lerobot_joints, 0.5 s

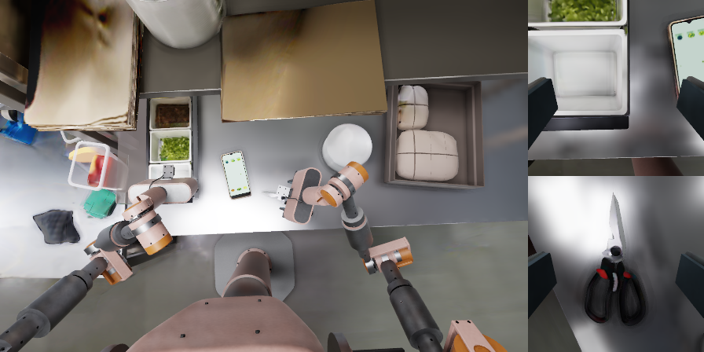R joints 123 -88 -111 -106 30 123 -33, 342 -148 120, 9 24 -97, 94 -33 0, 78. L joints -112 -94 151 -124 -2 129 -62, 395 168 180, 31 -1 -95, -1 -100 1, 78. Camera 275 -73 1030, 14 -1 -99, -5 -100 0
{"right_j1.pos": 122.6, "right_j2.pos": -87.6, "right_j3.pos": -110.7, "right_j4.pos": -106.2, "right_j5.pos": 29.5, "right_j6.pos": 123.3, "right_j7.pos": -33.4, "right_grip.pos": 100, "left_j1.pos": -112.2, "left_j2.pos": -94.3, "left_j3.pos": 151.2, "left_j4.pos": -123.8, "left_j5.pos": -2.1, "left_j6.pos": 128.8, "left_j7.pos": -62.1, "left_grip.pos": 100}

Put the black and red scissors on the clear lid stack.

{"right_j1.pos": 118.7, "right_j2.pos": -85.7, "right_j3.pos": -112.4, "right_j4.pos": -104.3, "right_j5.pos": 29.0, "right_j6.pos": 117.1, "right_j7.pos": -35.4, "right_grip.pos": 67, "left_j1.pos": -112.2, "left_j2.pos": -94.3, "left_j3.pos": 151.2, "left_j4.pos": -123.8, "left_j5.pos": -2.1, "left_j6.pos": 128.8, "left_j7.pos": -62.1, "left_grip.pos": 100}
